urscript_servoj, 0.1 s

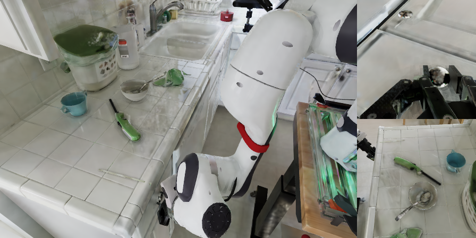R joints 32 57 9 -100 -86 136 103, 546 317 -138, 55 -35 -76, -3 90 -43, 33. Camera 370 615 537, 27 -70 -66, -93 -36 0
servoj([0.5534, 0.9952, 0.1498, -1.7408, -1.5096, 2.3774, 1.7979])
rq_move(160)

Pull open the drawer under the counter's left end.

servoj([0.6043, 0.9087, 0.1704, -1.9198, -1.5473, 2.3549, 1.9465])
rq_move(255)
